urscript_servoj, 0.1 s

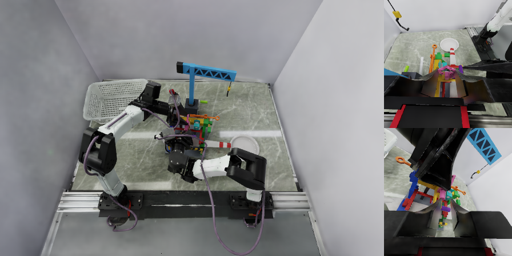R joints 74 106 54 58 81 -40, 269 6 200, 99 -12 1, -11 -82 57, 26. L joints -23 101 78 -18 70 38, 328 4 220, -13 -97 -22, -99 13 1, 45. Camera -150 -2 952, 50 -2 -86, 0 -100 2
servoj([1.2857, 1.8561, 0.9483, 1.0060, 1.4118, -0.6953]) # right
rq_move(180) # right
servoj([-0.4012, 1.7682, 1.3664, -0.3065, 1.2211, 0.6686]) # left
rq_move(123) # left

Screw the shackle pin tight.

servoj([1.2956, 1.8974, 0.9819, 0.9336, 1.4186, -0.8293]) # right
rq_move(181) # right
rq_move(255) # left
